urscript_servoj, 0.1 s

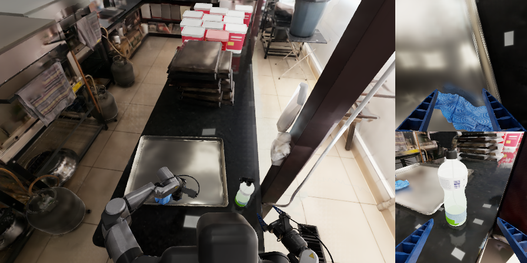R joints 25 -14 -39 -117 83 -60 19, 318 -349 172, 88 36 -30, 38 -92 1, 101. L joints -68 51 -63 -89 -106 -64 -32, 467 114 110, 22 -24 -95, -90 33 -29, 67. Camera -61 57 1240, 67 -3 -74, -3 -100 2
servoj([0.4317, -0.2508, -0.6773, -2.0447, 1.4551, -1.0416, 0.3301]) # right
rq_move(0) # right
servoj([-1.1880, 0.8821, -1.1006, -1.5556, -1.8490, -1.1226, -0.5549]) # left
rq_move(85) # left

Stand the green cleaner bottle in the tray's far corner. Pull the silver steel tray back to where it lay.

servoj([0.3366, -0.1575, -0.6122, -1.9325, 1.4123, -1.0176, 0.1533]) # right
servoj([-0.9573, 0.9829, -1.0510, -1.7857, -1.9142, -0.8845, -0.7605]) # left
rq_move(147) # left
